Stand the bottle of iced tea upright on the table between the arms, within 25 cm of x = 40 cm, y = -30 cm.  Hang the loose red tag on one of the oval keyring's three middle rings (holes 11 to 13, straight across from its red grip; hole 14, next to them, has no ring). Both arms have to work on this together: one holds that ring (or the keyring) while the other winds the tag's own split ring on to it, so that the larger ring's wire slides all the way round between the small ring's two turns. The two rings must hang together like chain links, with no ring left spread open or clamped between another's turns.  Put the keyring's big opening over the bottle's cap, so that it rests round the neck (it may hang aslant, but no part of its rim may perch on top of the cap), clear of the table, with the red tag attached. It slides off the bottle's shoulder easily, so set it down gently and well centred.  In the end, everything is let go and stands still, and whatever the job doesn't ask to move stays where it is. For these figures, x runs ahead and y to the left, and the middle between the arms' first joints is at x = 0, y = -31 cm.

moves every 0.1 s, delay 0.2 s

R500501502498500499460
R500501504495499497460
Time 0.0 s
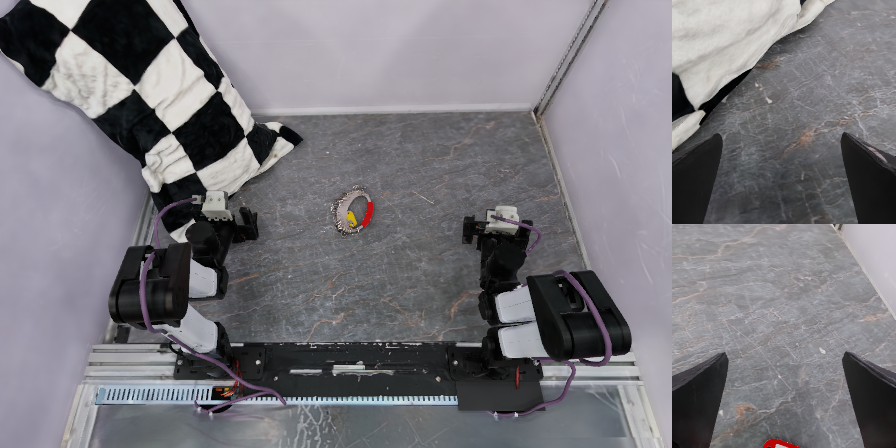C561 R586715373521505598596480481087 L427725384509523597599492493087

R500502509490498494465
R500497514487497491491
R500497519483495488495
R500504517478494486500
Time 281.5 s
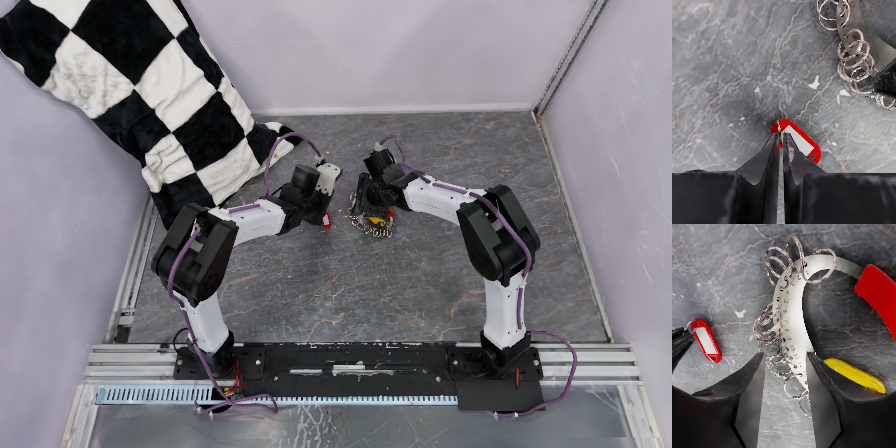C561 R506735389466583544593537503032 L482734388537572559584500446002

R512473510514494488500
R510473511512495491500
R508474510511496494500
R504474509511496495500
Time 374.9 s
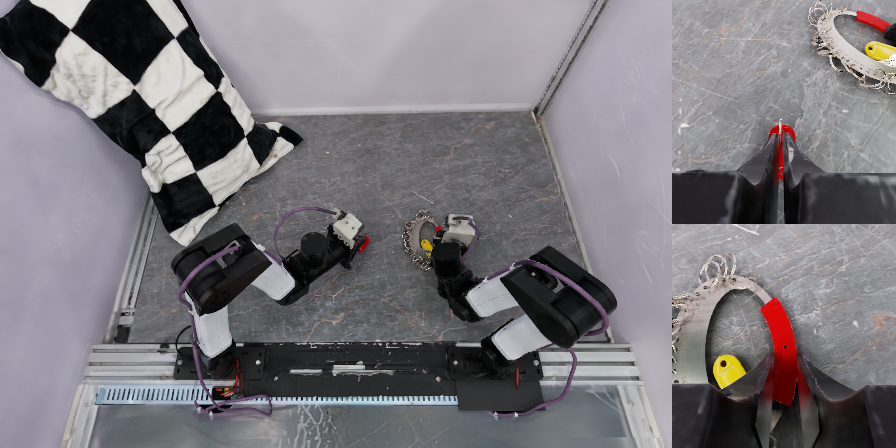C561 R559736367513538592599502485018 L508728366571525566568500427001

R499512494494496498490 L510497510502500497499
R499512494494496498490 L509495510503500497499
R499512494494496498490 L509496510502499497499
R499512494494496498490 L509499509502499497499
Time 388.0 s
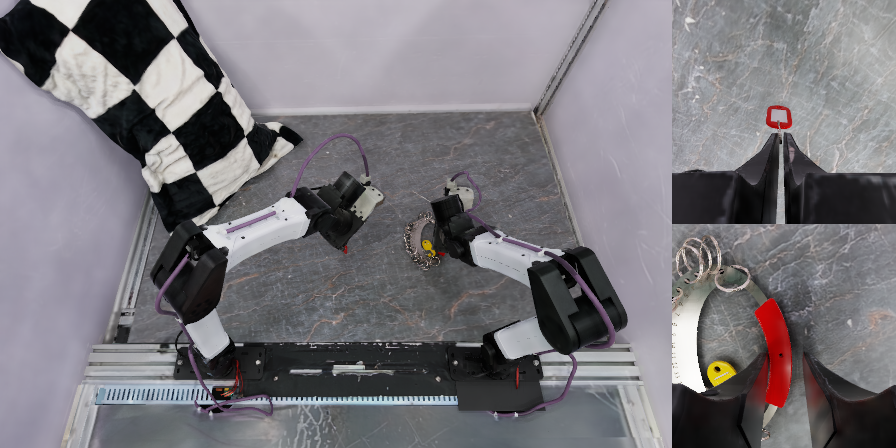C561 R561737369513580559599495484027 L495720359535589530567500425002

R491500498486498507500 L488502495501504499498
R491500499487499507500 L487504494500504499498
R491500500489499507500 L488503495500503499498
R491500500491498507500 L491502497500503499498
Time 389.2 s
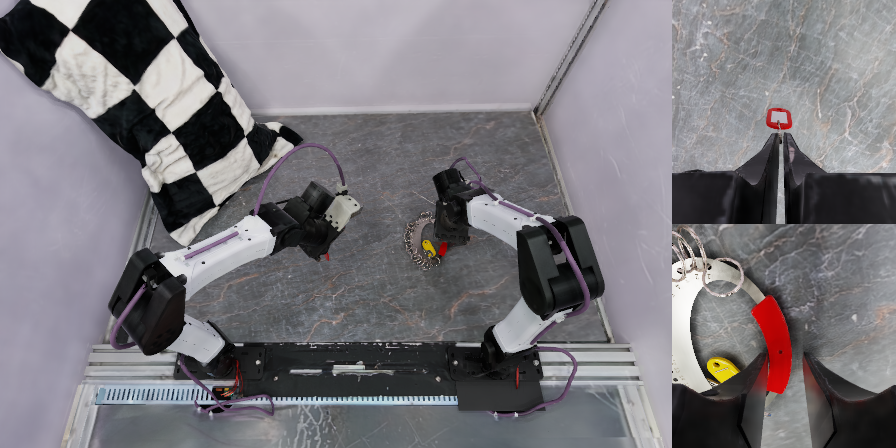C561 R561738368509594532599495484027 L485717353540585533563500423002

R492500504500499505500 L498508499498502502498
R492500504500499505500 L498507499498502502498
R491500504500498505500 L499506500
R492500504500499505500 L499506500
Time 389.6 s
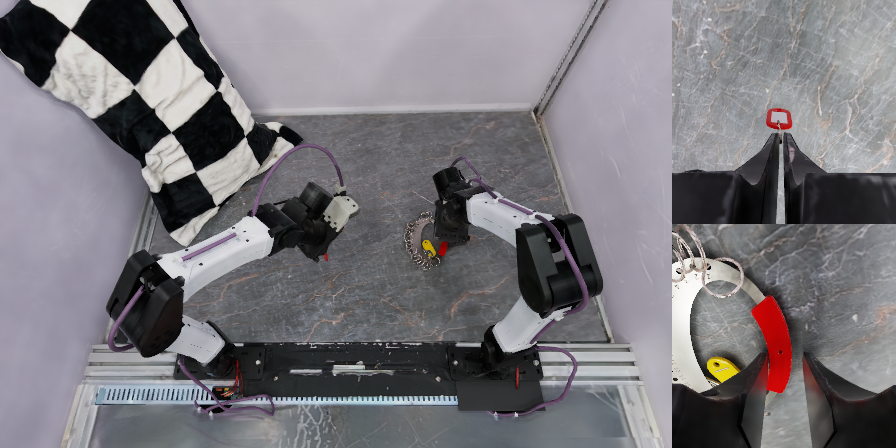C561 R561738368509595530599495485027 L485717353540585533563500422002

R493500504500499504500 L499506500
R493500505500499503500 L500506500
R493500504500499503500 L500505500
R494500504501499503500 L500504500
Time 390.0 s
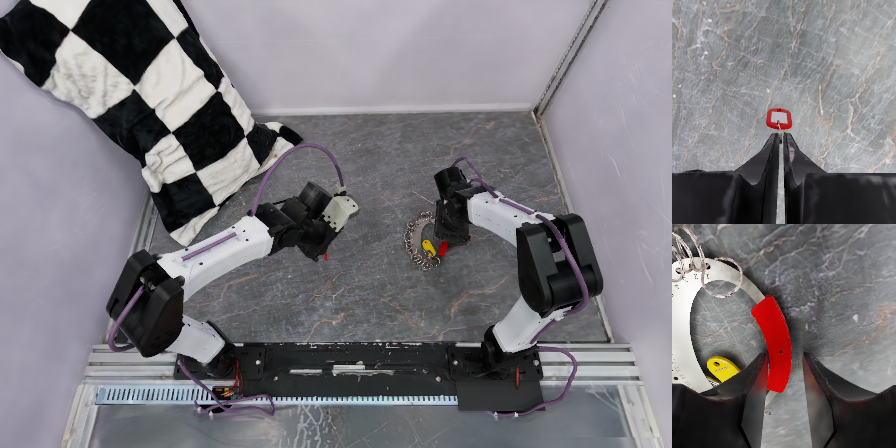C561 R561738368508595530599497484027 L485718353541586532562500422002

R494500505501499503500
R494500504501499503500
R493500505501499503500
R493500504501499503500
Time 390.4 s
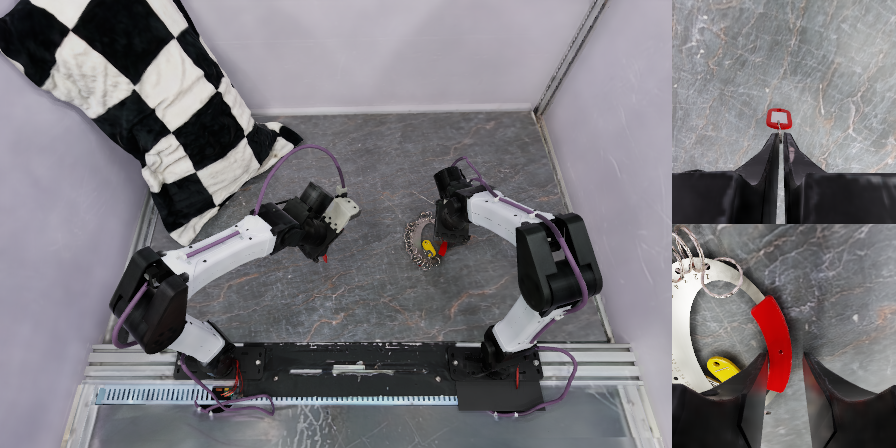C561 R561738368508595529599496484027 L484719353540586531562500421002

R492499505501499503473
R491500505501499503473
R492499506502499503483
R492499506502499503483
R492499506502499503483
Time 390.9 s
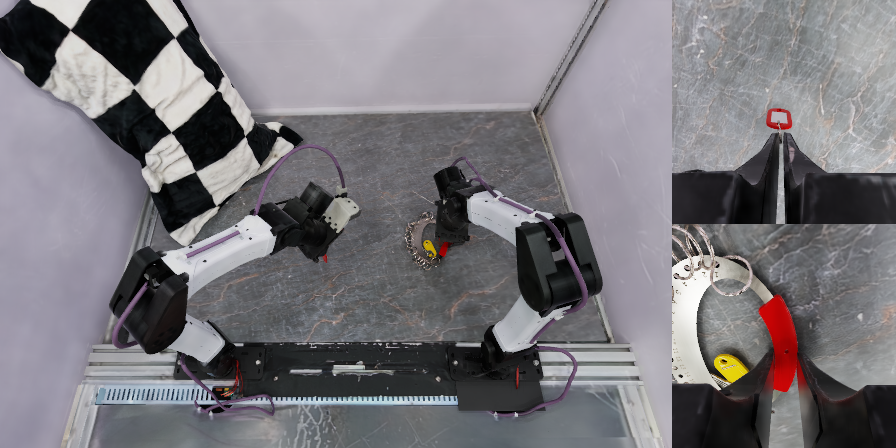C561 R560738367507596529599498485018 L484719353540586531562500421002

R492499506502499502490
R492499506502499503490
R492499506502499503490
R492499506502499503490
R492499506502499503490
R492499506502499503490
R492499506502499503490
R492499506502499503490
R492499506502499502490
R492499506502499503490
R492497506502499503490
R492494506502500503490
R487492503501504503490
R483489501501508503490
R474488499502516503490
R468487501504523502490
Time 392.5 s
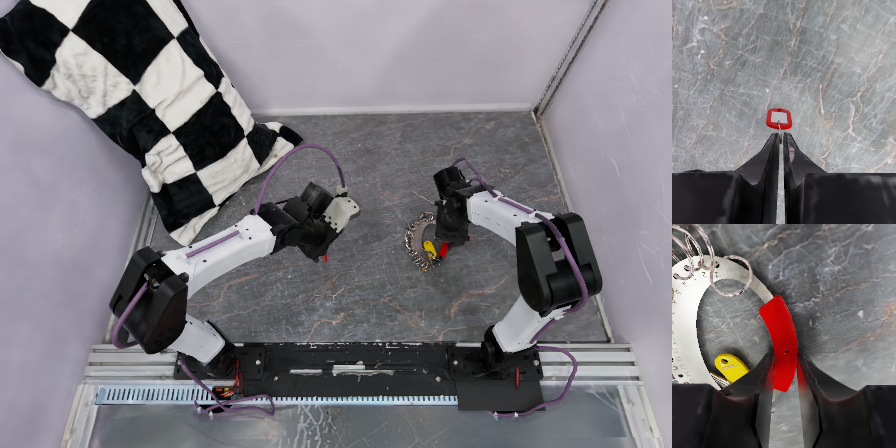C561 R560738366507596527599497484018 L485719353540586531562500421002

R465486505507528502490
R464486508509532502490
R464486510510534502490
R463486512511535502490
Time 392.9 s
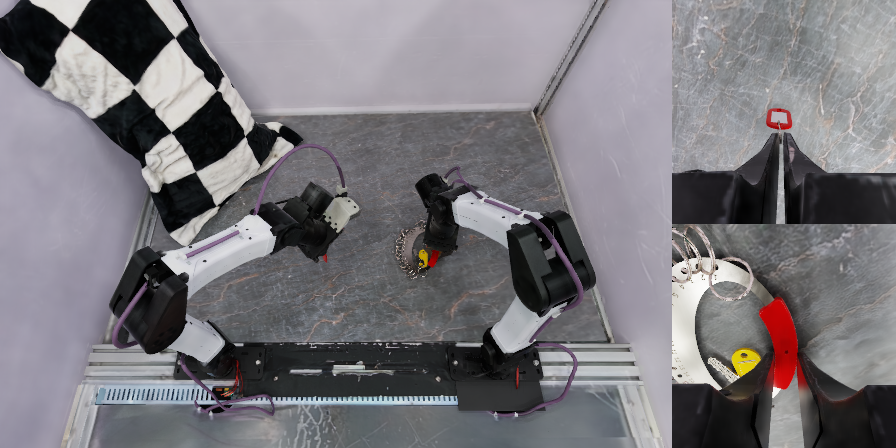C561 R552738359513597519595494469018 L485719353540586531562500421002

R462486513511536503490
R461486513512536503490
R462486513512535503490
R463486514513533503490
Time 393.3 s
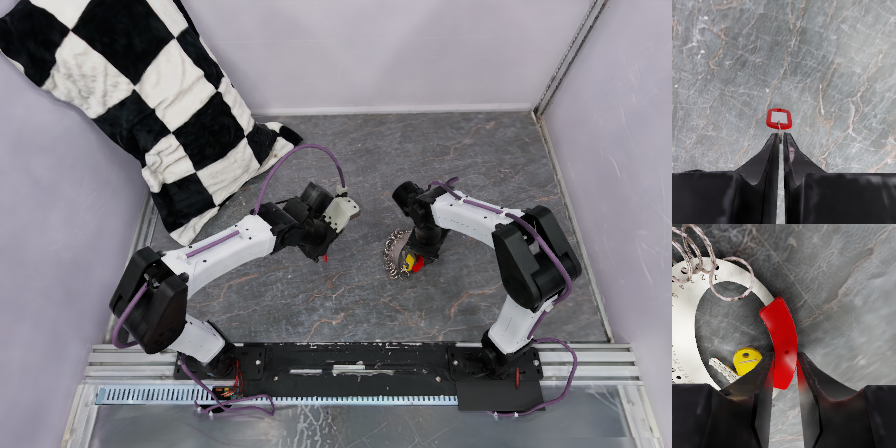C561 R544738354521597513583489445018 L485719353540586531562500421002

R469487517513528504490
R472487518513524504490
R474487520513521505490
R473488521513518505490
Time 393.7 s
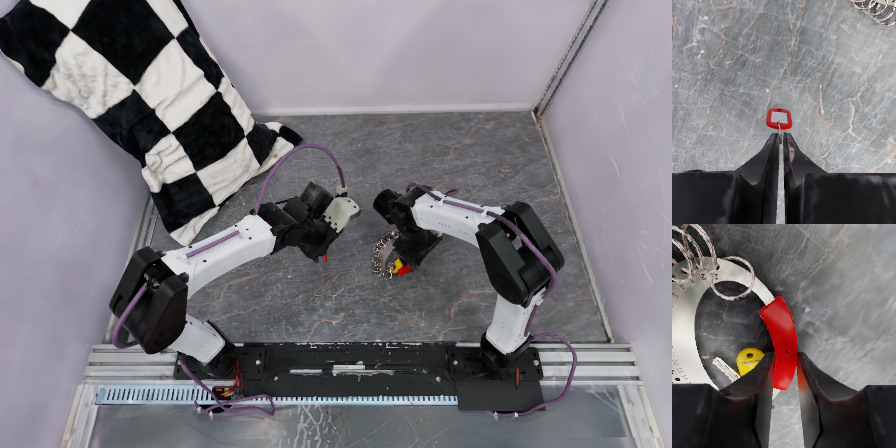C561 R537738351527596507566487426018 L485719353540586531562500421002

R473488521513516505490
R476488522512512506490
R478491522512510506490
R479493522512508506490
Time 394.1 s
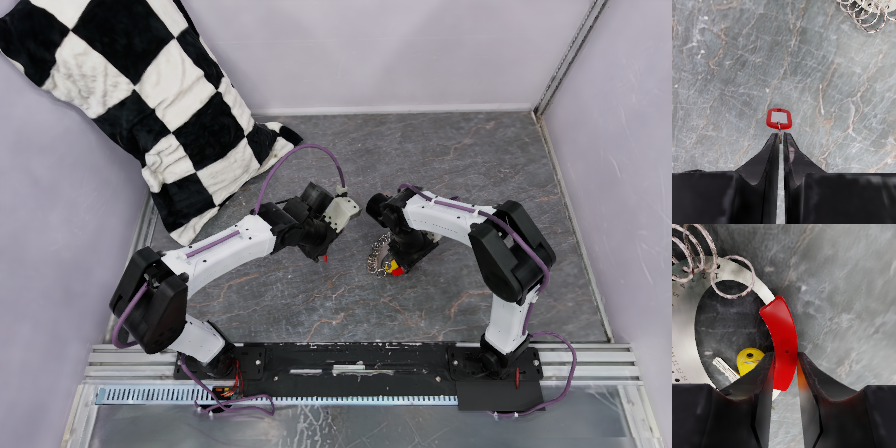C561 R534738350530595504554486417018 L485719353540586531562500421002

R479494522511507506490
R479495523511505506490
R480496523511504506490
R481496524511504507490
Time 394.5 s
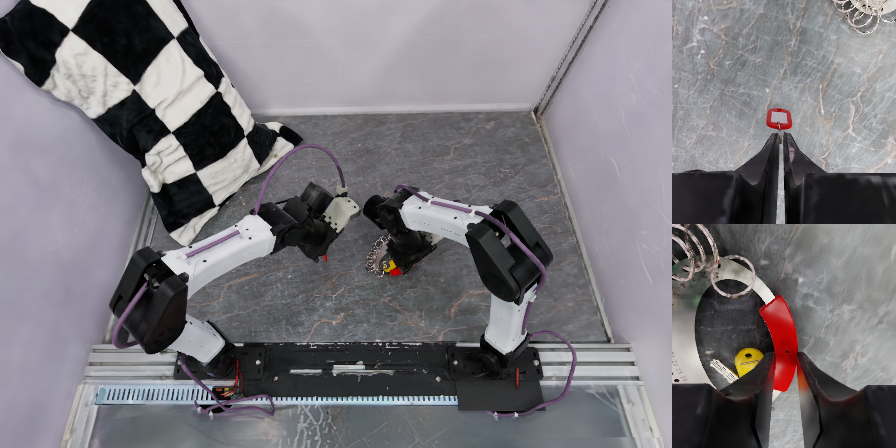C561 R533738349531595503549487414018 L485719353540586531562500421002

R481496524511503507490
R481496524511503507490
R481496524511503507490
R481496524511503507490
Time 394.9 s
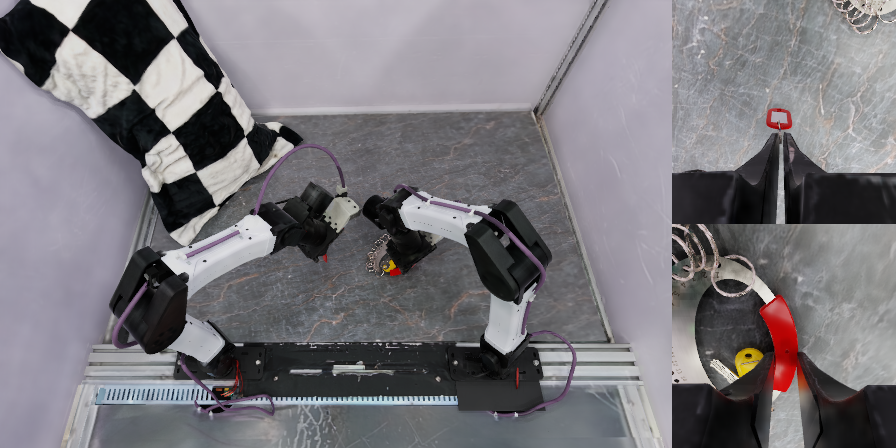C561 R533738349531595503548487414018 L485719353540586531562500421002

R481496524511503507490
R481496523511503507490
R483496521510502506490
R486496517508501505490
R490496513506500504490
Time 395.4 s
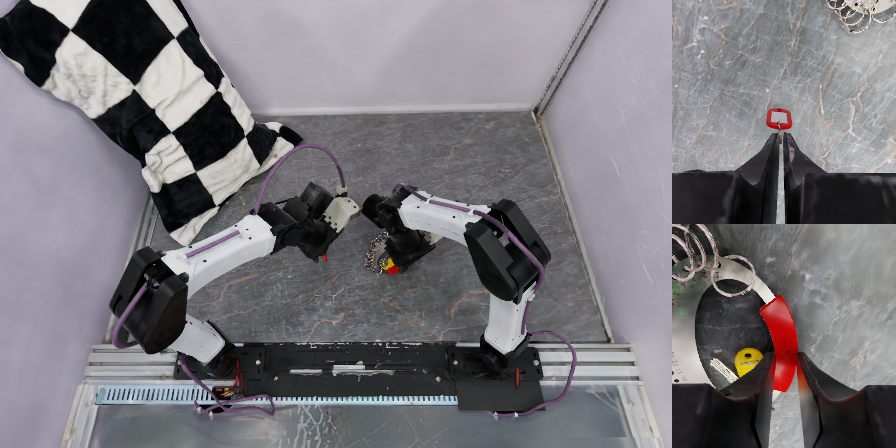C561 R532738351530595505546490412018 L485719353540586531562500421002

R496496507503499502490
R500496502
R502496499
R502496498
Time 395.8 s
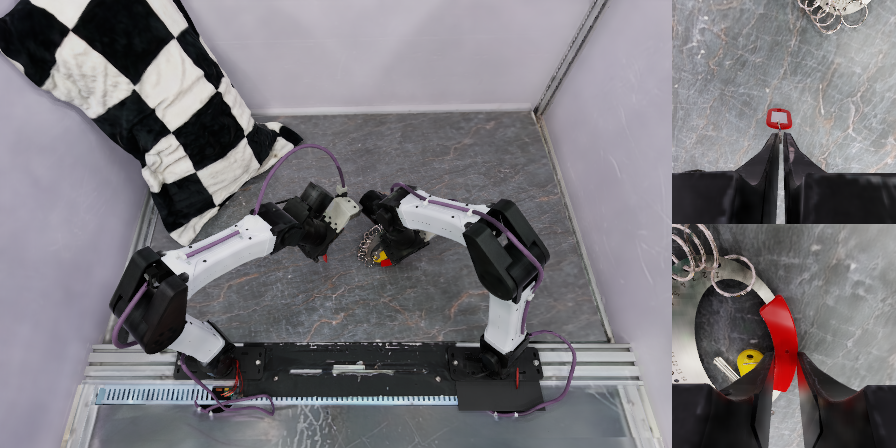C561 R528738355526596511546498411018 L485719353540586531562500421002

R502497498
R502497498
R502497497
R502498497
R502498497
R502498498
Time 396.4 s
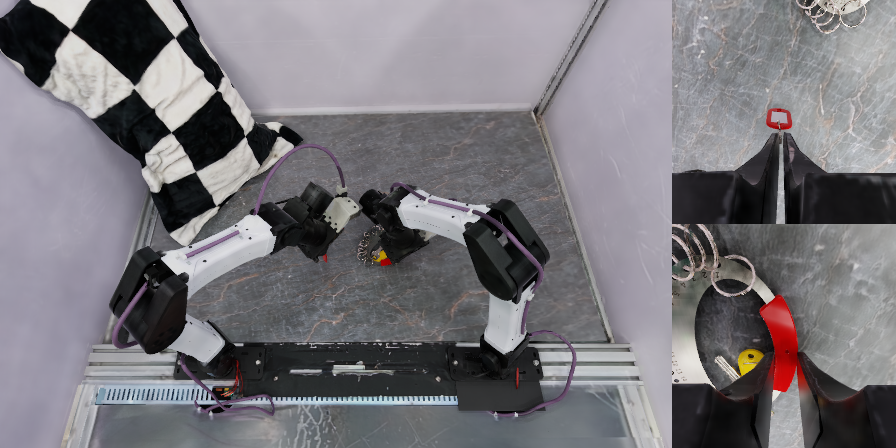C561 R528738356526596511546498411018 L485719353540586531562500421002

R501498499
R500498500
hold
hold
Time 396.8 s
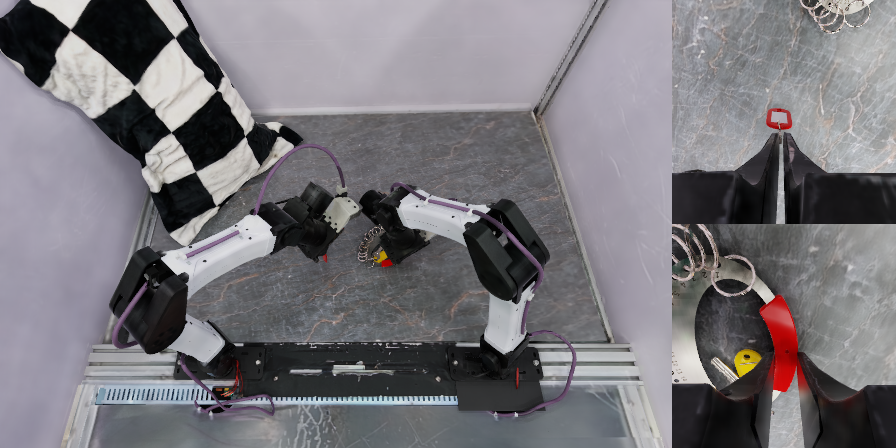C561 R529738355526596511547497412018 L485719353540586531562500421002

hold
hold
hold
hold
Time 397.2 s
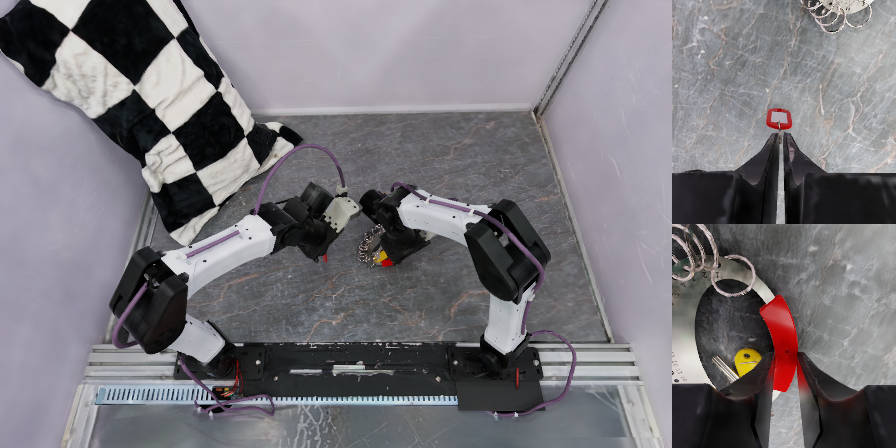C561 R529737355526596511547497412018 L485719353540586531562500421002

R500501500500500500514
R500501500500500500511
R500501500500500500510
hold
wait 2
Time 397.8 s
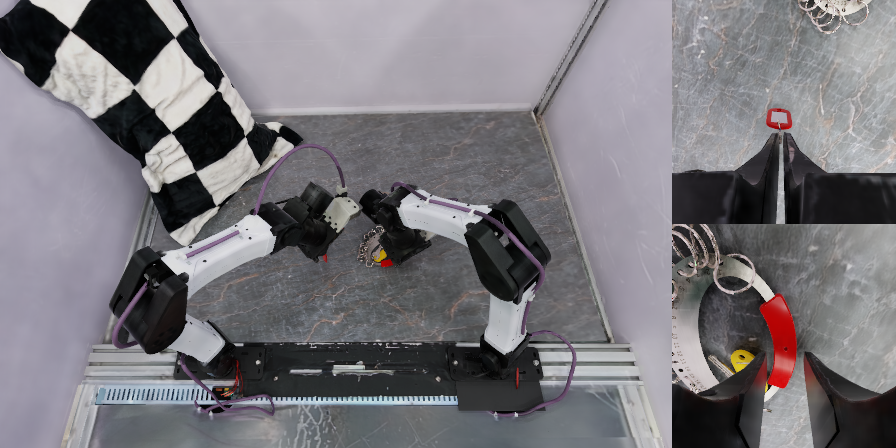C561 R528737355526596511547497412029 L485719353540586531562500421002

hold
R500497500
R500493500
R500484500
R501475499
R500473498497496501500
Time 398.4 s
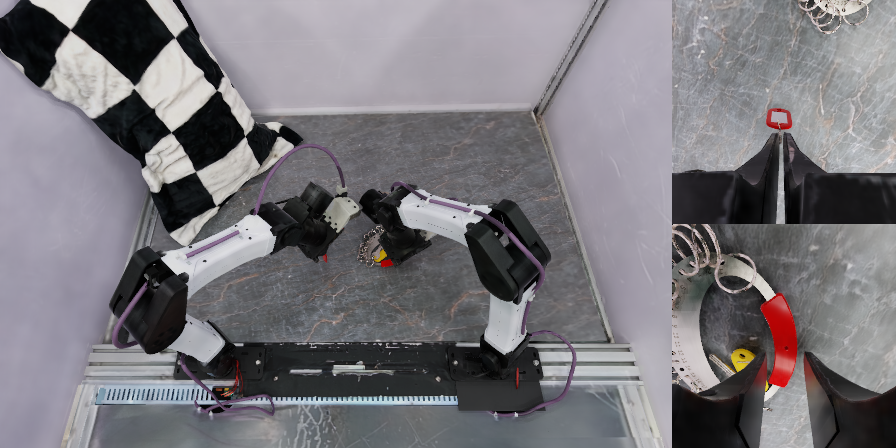C561 R528736355526596511547498412029 L485719353540586531562500421002

R501475496494493501500
R499484494490487502500
R497492492486483503500
R495497492483480506500
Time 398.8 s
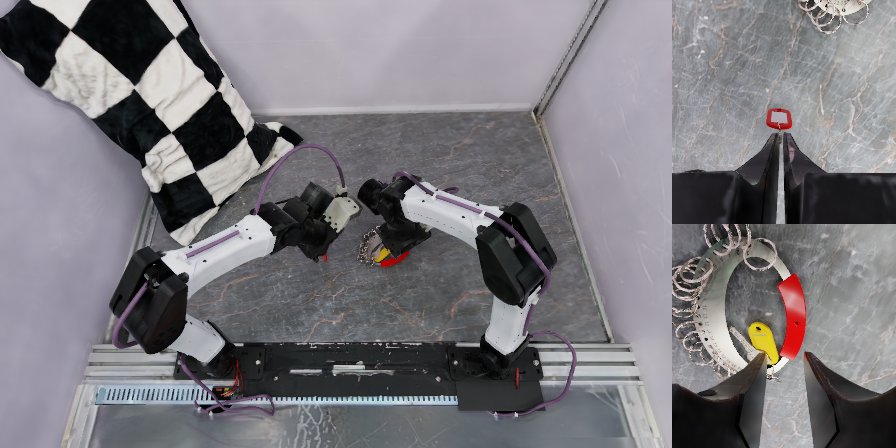C561 R527728357523596513550500414029 L485719353540586531562500421002

R494501492482477507500
R493507492481476507500
R492509491481474508500
R492509493482474509500
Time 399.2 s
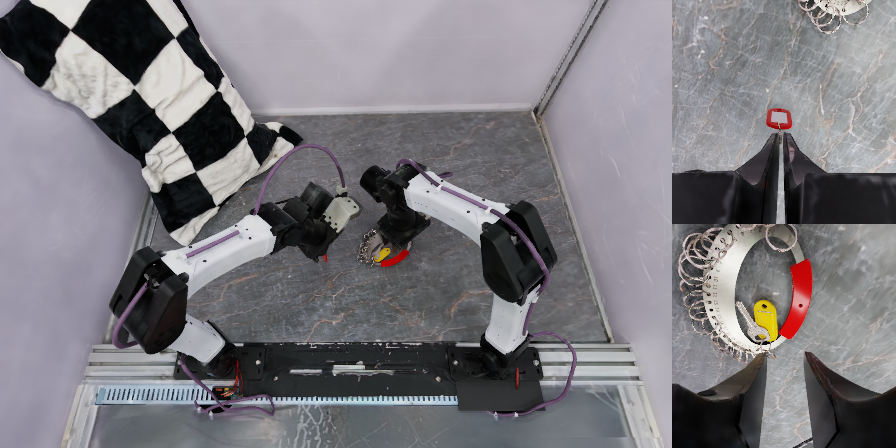C561 R525724358516598509565496424029 L485719353540586531562500421002

R492507494483474511500
R492507496484474512500
R492507496485474513500
R491507497486474513500
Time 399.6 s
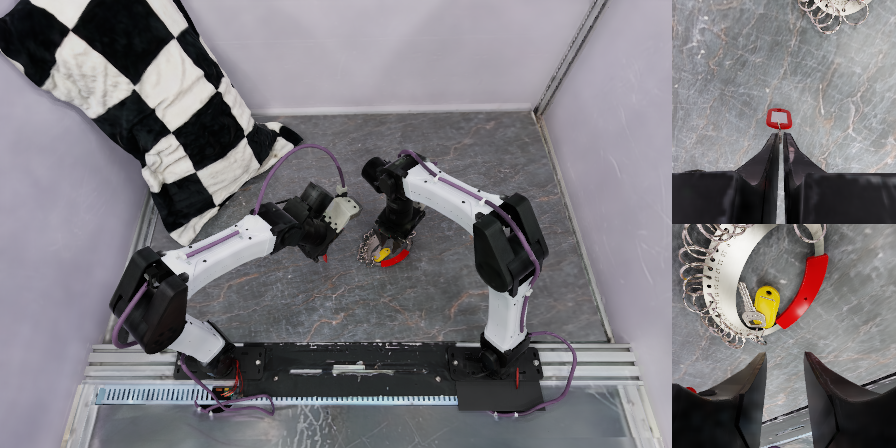C561 R523724358508600500581493442029 L485719353540586531562500421002

R492507498487474514500
R492508500488474515500
R492508501489474516500
R493509502490475517500
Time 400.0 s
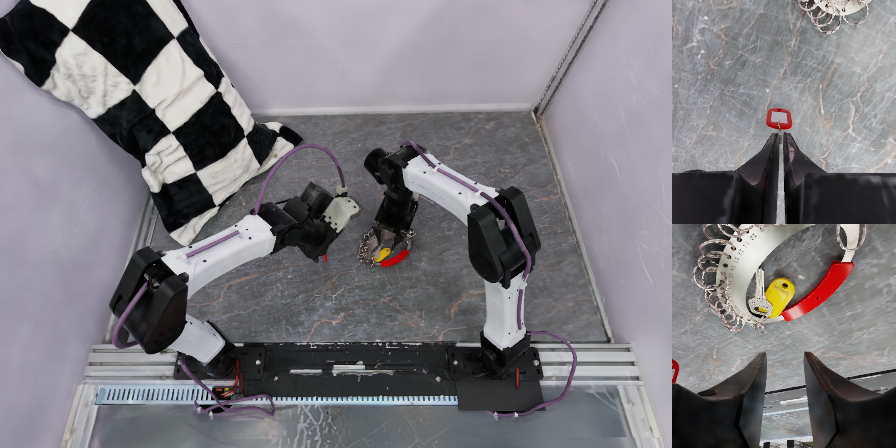C561 R522724359498600492593499464029 L485719353540586531562500421002

R492509503491475518500
R493509504492475518500
R492509505494475519500
R492509506495475520500
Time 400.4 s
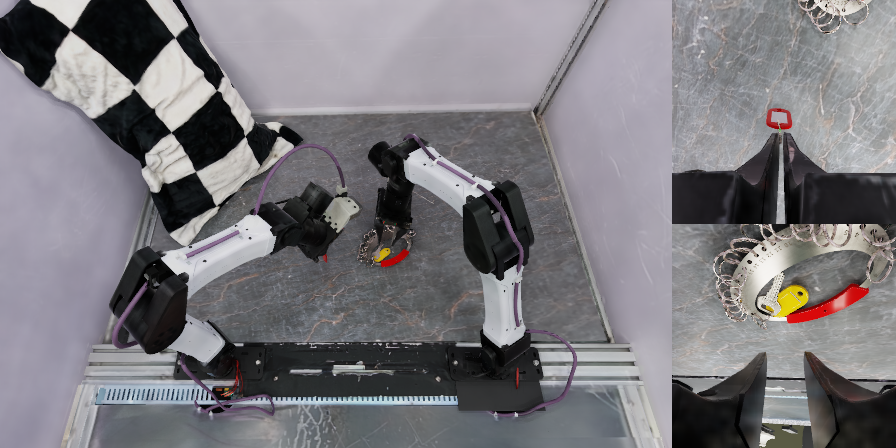C561 R521724362488598486598510486029 L485719353540586531562500421002

R492509506495475521500
R492510508497476521500
R493511509497477522500
R493511509498477522500
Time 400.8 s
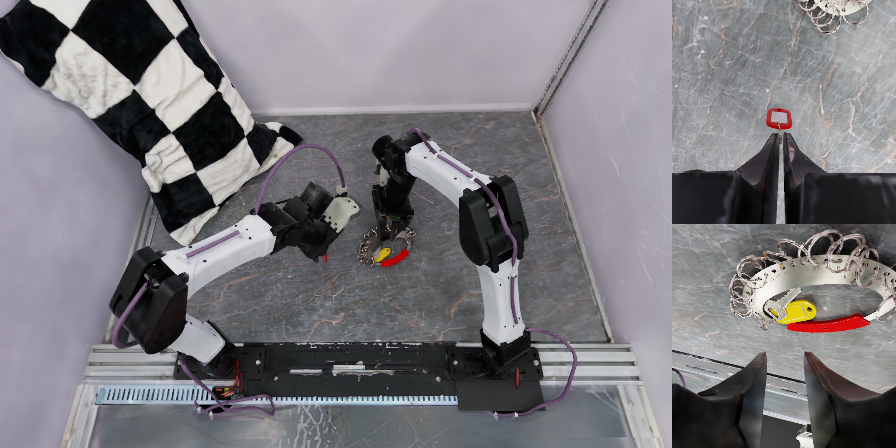C561 R520725366477596481597525508029 L485719353540586531562500421002

R492510511500477523500
R491511511501478524500
R491511511501478524500
R491511512502479524500
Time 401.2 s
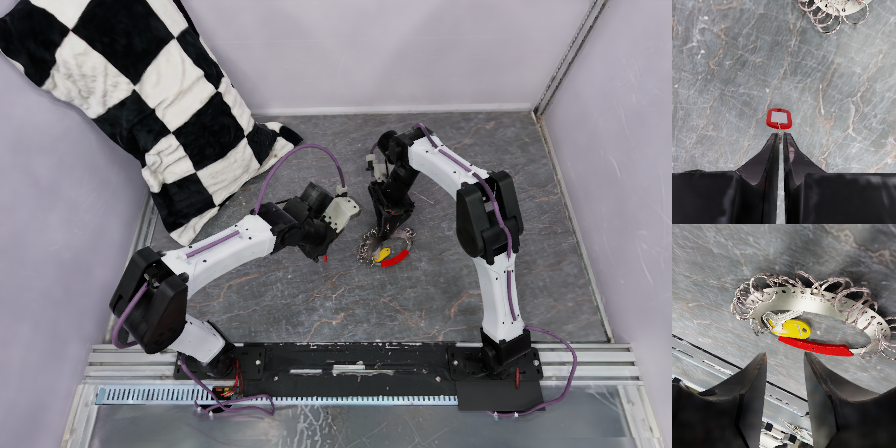C561 R520727370467592477587539529029 L485719353540586531562500421002

R491511512503481523500
R492509507501485520500
R492508506501487518500
R491507506501489517500
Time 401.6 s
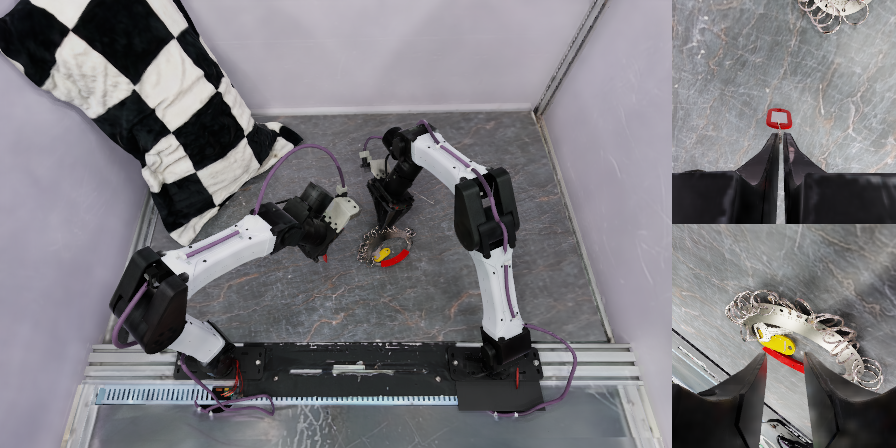C561 R520729375457587475573550547029 L485719353540586531562500421002

R491508506501490516500
R492508504499492515500
R492508504499493514500
R492508504499493514500
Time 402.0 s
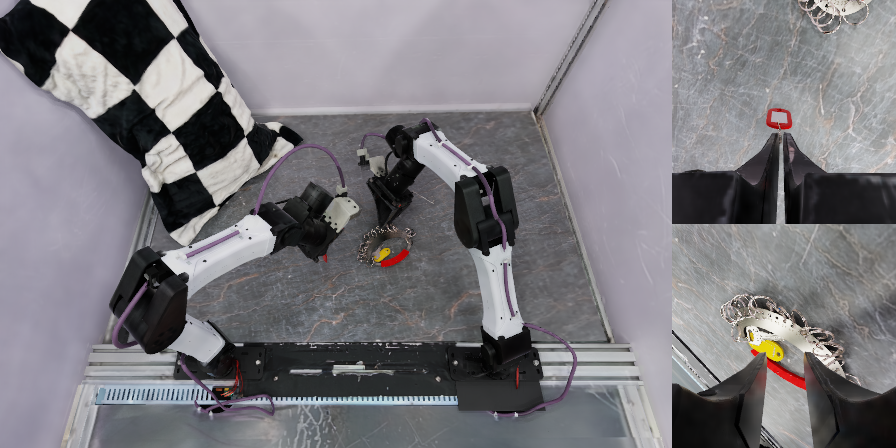C561 R520729377451583474562554557029 L485719353540586531562500421002

R492507502497495512500
R492506500496497510500
R493506498495499508500
R493505496495500507500
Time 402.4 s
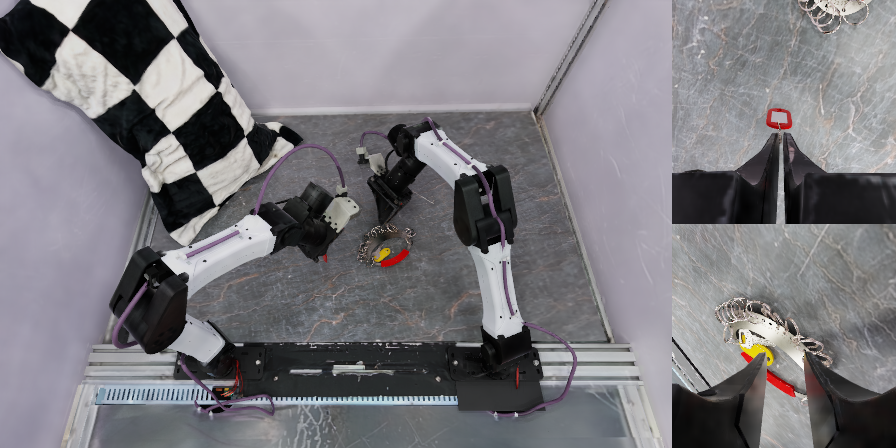C561 R519730379448581473554556563029 L485719353540586531562500421002

R493505496495500507500
R493505496494501507500
R494505496495501506500
R495505497496501504500
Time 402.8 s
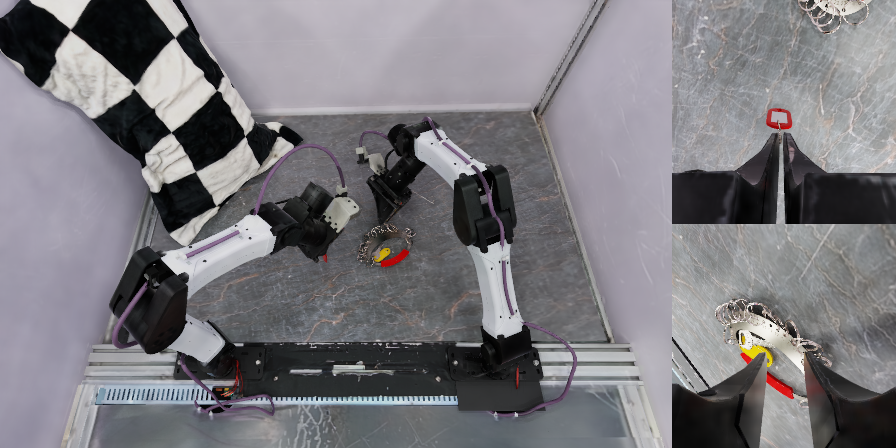C561 R519730379446580473552557563029 L485719353540586531562500421002

R497502498498500503500
R498500499
hold
hold
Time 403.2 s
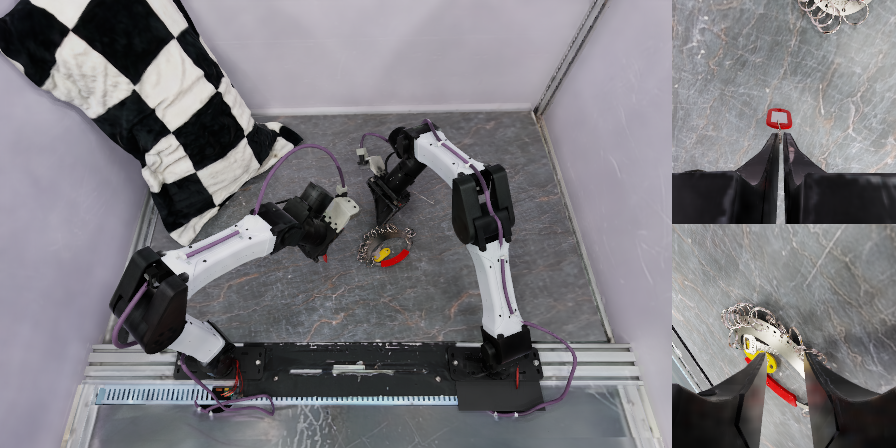C561 R518731379443576470550562561029 L485719353540586531562500421002

hold
hold
hold
R502503499498502498481 L503500502
R504505498495504497481 L506501505501501499499
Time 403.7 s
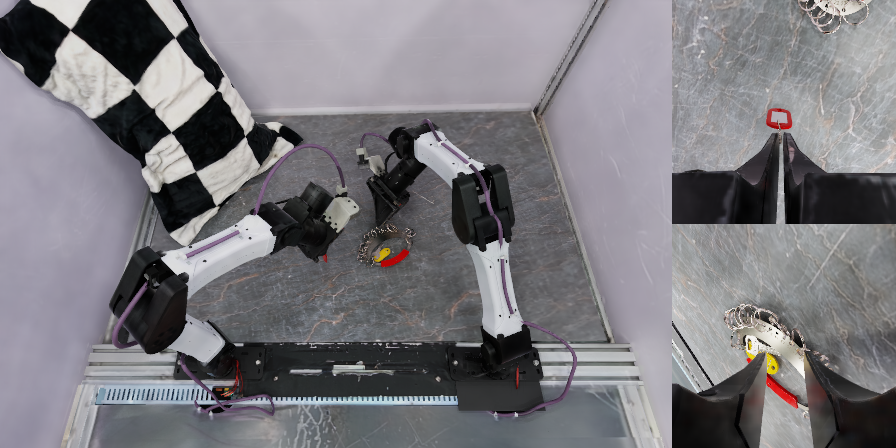C561 R517731379442576470550562561029 L485719353540586531562500421002

R506508496491507496486 L513502510
R508511494488510494500 L519502515502502498499
R506511492489510495500 L526501520503502496499
R503509491490508495500 L529500521504502495499
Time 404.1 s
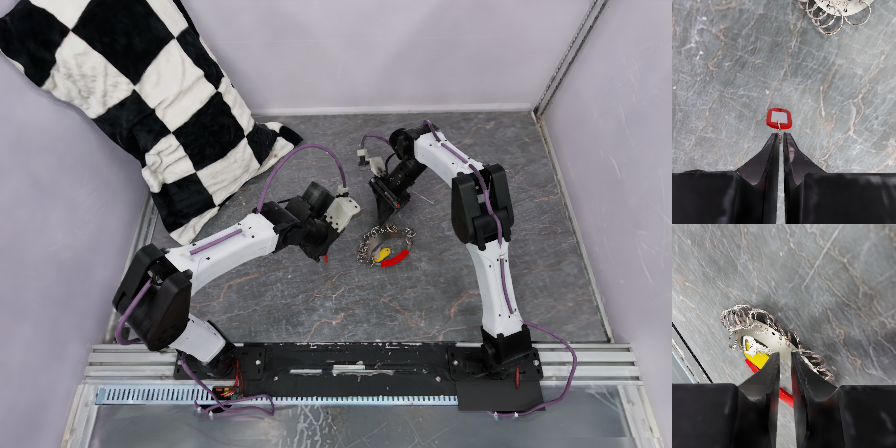C561 R518733378442575469552563558009 L485720354539587530562499421002

R499507492493505497500 L530499521504503495499
R496504497497503498500 L530498521504503495499
R497503498498503499500 L531498520504503495499
R498503498 L530498518503504495499
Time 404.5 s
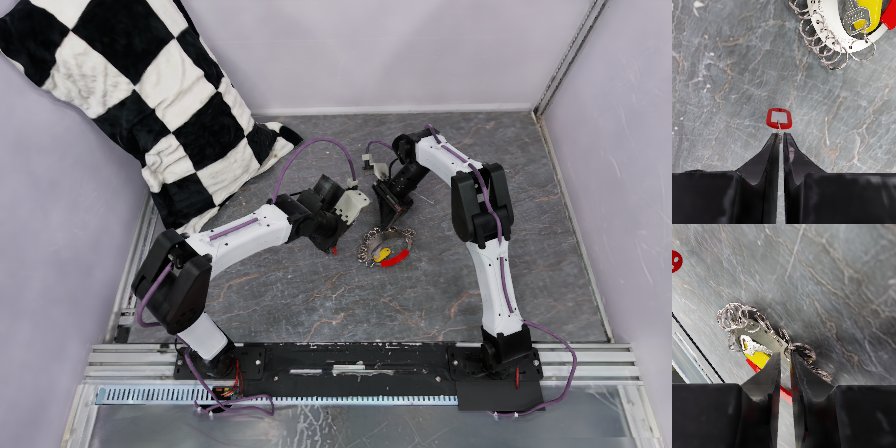C561 R520735377443575466557566549008 L491722360540587531562500421002

R499503498 L525498512503504496499
R499501499 L523498510503504496499
L520498507502504496499
L520498507502504496499
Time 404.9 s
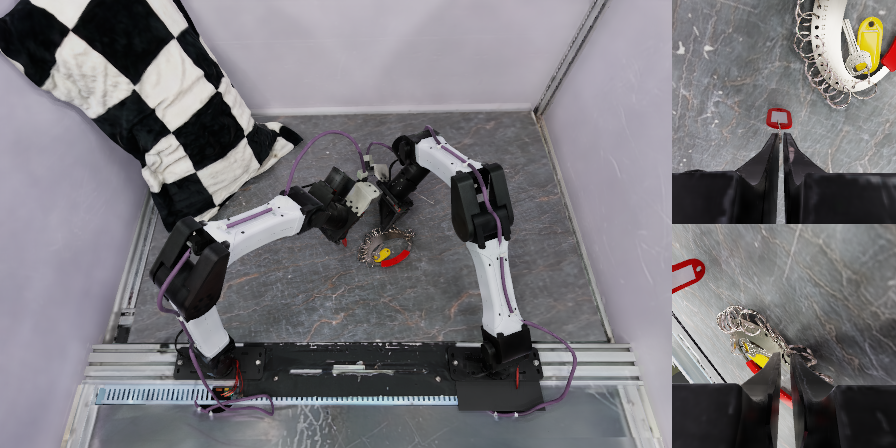C561 R519736376442574466558566547008 L497723366541585532562500421002

L520497507502504496499
L518497505502504496499
L518497505502504496499
L518497505502504496499
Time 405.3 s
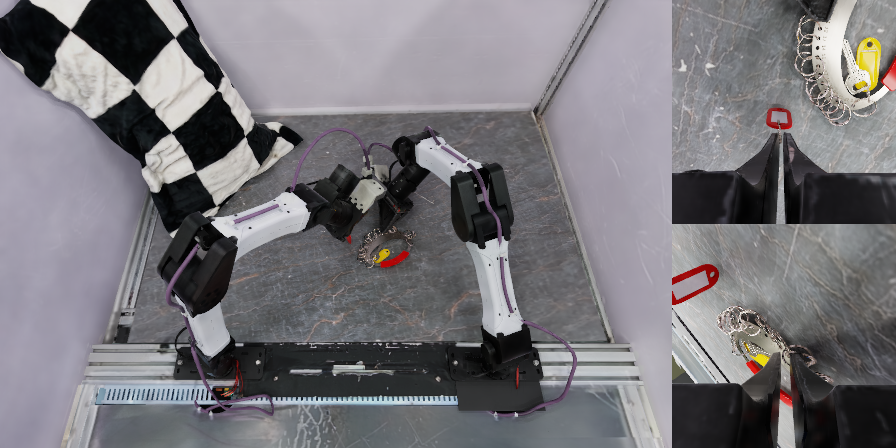C561 R519736376442574466559567545008 L499723368542585532561500421002

L518498505502504496499
L516497503502504497499
L513497500502504497499
L512496499502504497499
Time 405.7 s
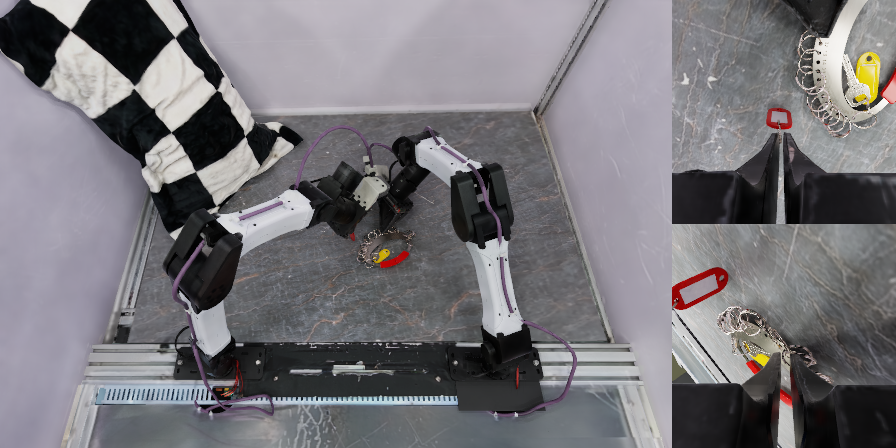C561 R519736376442574466560567544008 L501724370543584532561500421002

L511496499502504497499
L510496499502504497499
L509497499502503497499
L507498500501502498499
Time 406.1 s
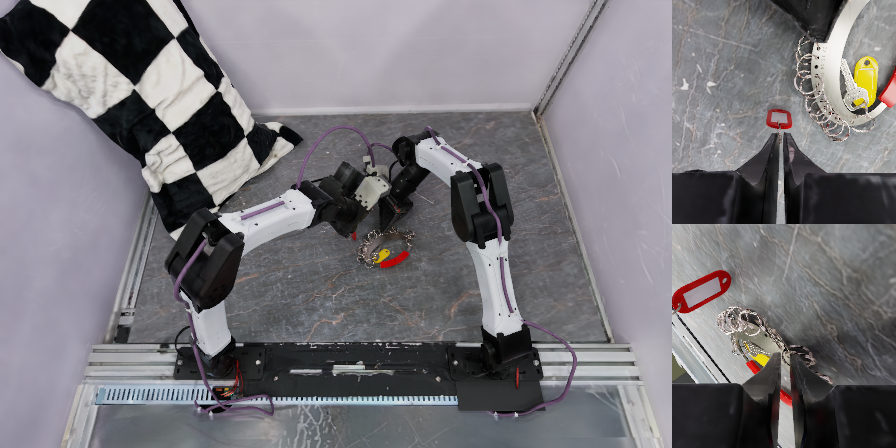C561 R519736376442574466560567544008 L502724370544584532560500420002

L504499500
hold
hold
hold
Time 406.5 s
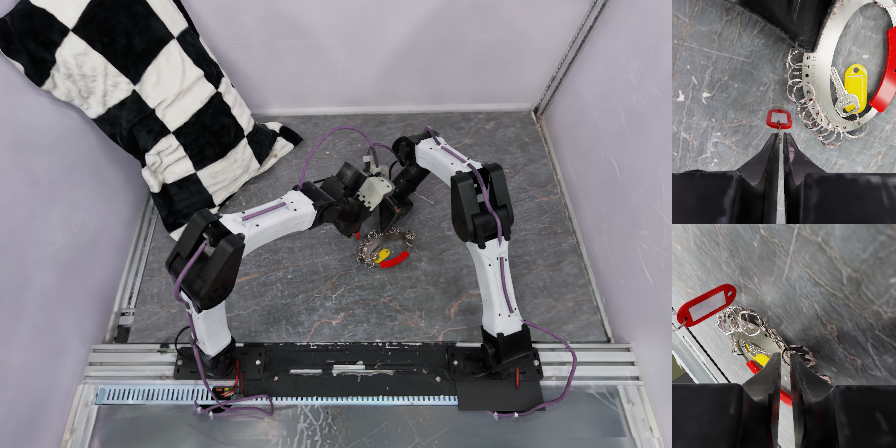C561 R519736376442574466560567544008 L505723370546583532558499419002

hold
R500498501
R499497501
R498496502
R496494504
R495494505
R492495507
R492496506
R492497503
R493499501
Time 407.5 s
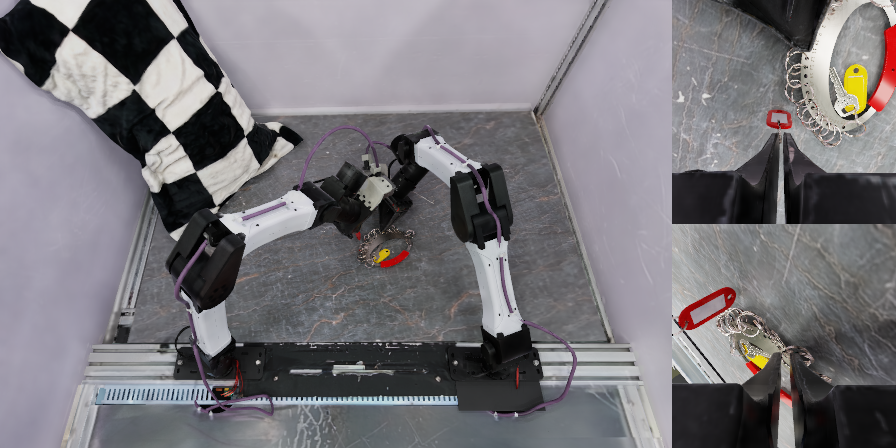C561 R519736377444576467560565547008 L505723370546582532558499418002

R494499501
R494499501497501501500
R495499501497501501500
R494499501497501501500
R495500499497501501500
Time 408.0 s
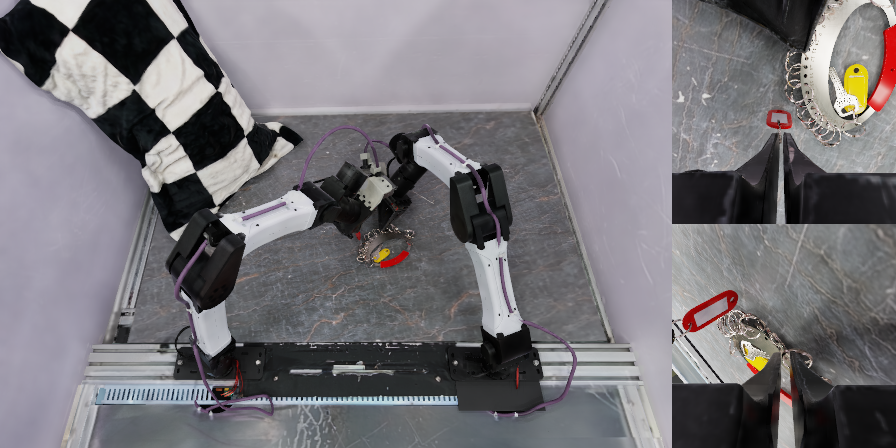C561 R518735378444576468560564549008 L505723370546582532558499418002

R497502496496501501500
R498501495496501501500
R499499497497501501500
R499498498
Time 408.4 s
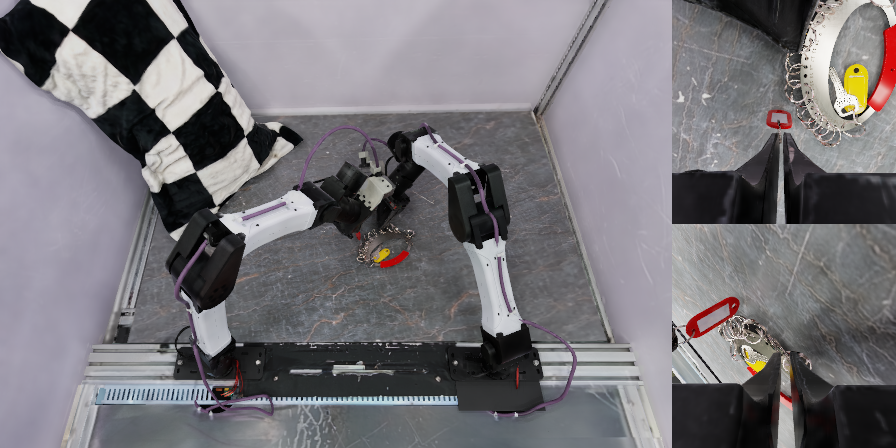C561 R517735378444576468560564548008 L505723370546582532558499418002

R499498499
R499498500
hold
hold
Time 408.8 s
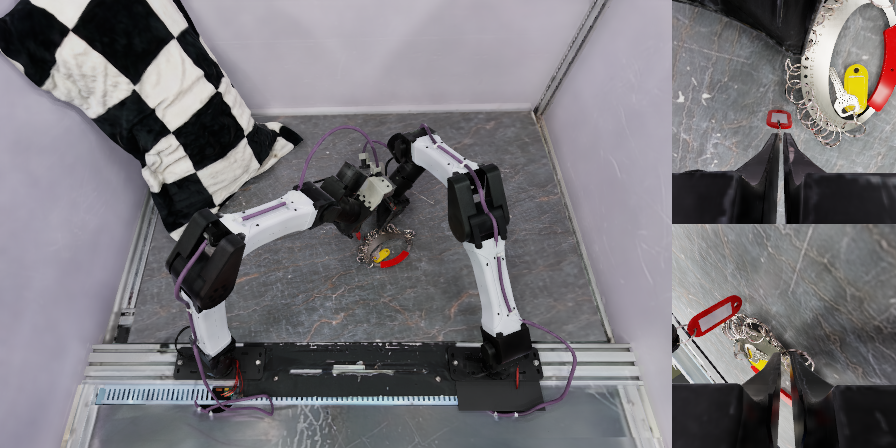C561 R517735377443575467560565546008 L505723370546582532558499418002

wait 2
R501498501
R503497502
R504494503
R505491503
R503489502
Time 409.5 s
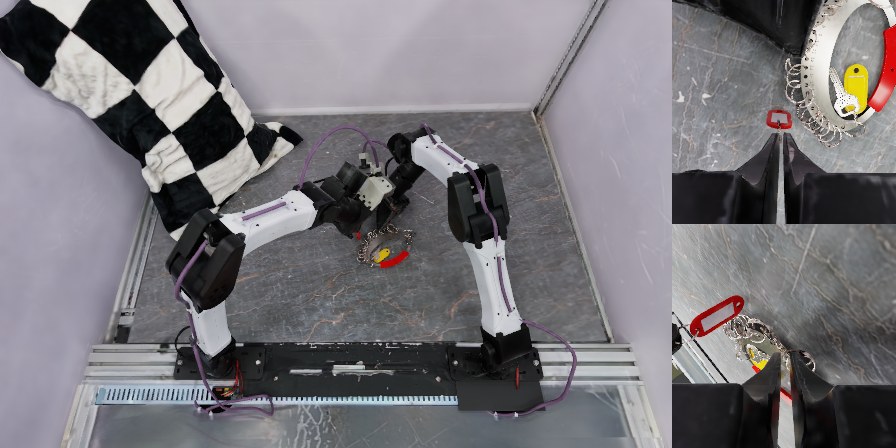C561 R517735377443575466560566546008 L505723370546582532558499418002

R500490500
R497492498
R495493498
R493493498
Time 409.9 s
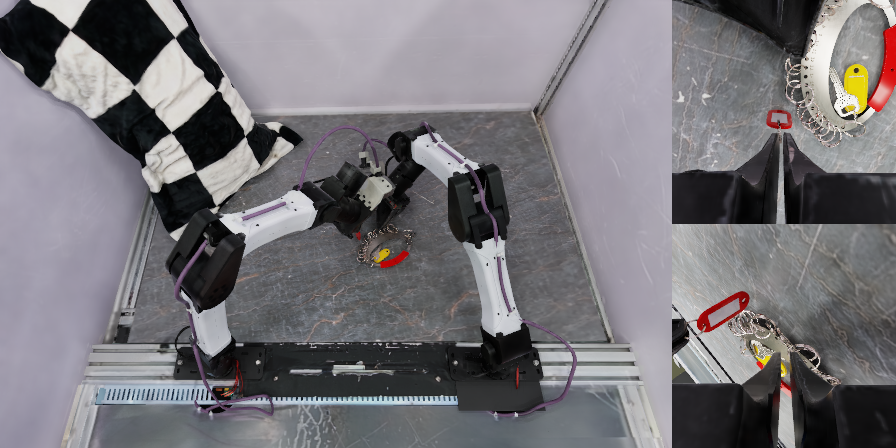C561 R517734377443575466560566546008 L505723370546582532558499418002

R491494497
R490495496
R492496498
R495497499
